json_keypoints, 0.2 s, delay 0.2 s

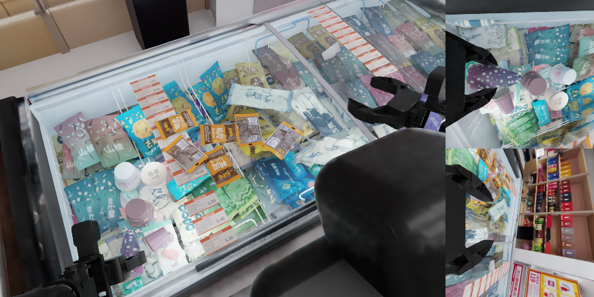R 373 -329 171, 93 26 -26, 27 -96 0, 94. L 310 344 -97, 30 -31 -90, -22 -94 25, 58. Camera 55 204 757, 46 -23 -86, -45 -89 0
{"right": {"points": [261.2, -360.4, 202.3, 357.1, -273.7, 171.3, 388.2, -383.8, 171.1]}, "left": {"points": [273.7, 381.2, 10.9, 301.0, 307.2, -87.7, 318.6, 381.0, -107.0]}}

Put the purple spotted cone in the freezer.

{"left": {"points": [273.6, 382.0, 6.8, 301.6, 311.1, -92.6, 317.5, 378.6, -110.4]}}
